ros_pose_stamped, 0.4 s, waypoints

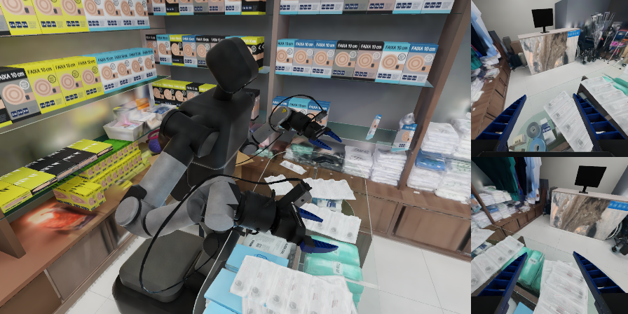R 427 -316 205, 87 35 -36, 39 -92 6, 96. L 436 281 190, 88 -37 -31, -40 -92 -4, 96. Camera 378 -844 693, -31 82 -48, 94 35 0
right_pose: {position: {x: 0.4268, y: -0.3159, z: 0.2047}, orientation: {x: -0.803, y: -0.184, z: -0.559, w: 0.088}}
right_gripper: {position: 0.0955}
left_pose: {position: {x: 0.4357, y: 0.2806, z: 0.1903}, orientation: {x: 0.790, y: -0.175, z: 0.579, w: 0.105}}
left_gripper: {position: 0.0964}

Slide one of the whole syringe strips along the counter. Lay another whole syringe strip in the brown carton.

right_pose: {position: {x: 0.4107, y: -0.3308, z: 0.1819}, orientation: {x: -0.822, y: -0.287, z: -0.485, w: 0.083}}
right_gripper: {position: 0.0838}
left_pose: {position: {x: 0.4352, y: 0.2230, z: 0.1638}, orientation: {x: 0.788, y: -0.290, z: 0.525, w: 0.141}}
left_gripper: {position: 0.0836}
